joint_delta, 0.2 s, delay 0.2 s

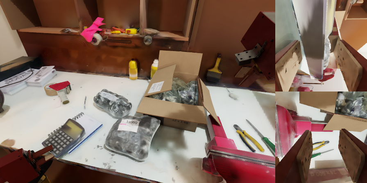R joints 83 96 -61 -69 -15 -74 126, 492 -294 374, 35 -2 -94, 93 -8 35, 27. L joints -81 -23 124 -114 -28 -34 -98, 494 354 28, 65 -76 1, -1 0 100, 37. Base. Camera 170 -2 535, 84 -1 -54, 0 -100 1

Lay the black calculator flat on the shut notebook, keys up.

R500500500500500500500499 L664584384465455437527499 B500500501
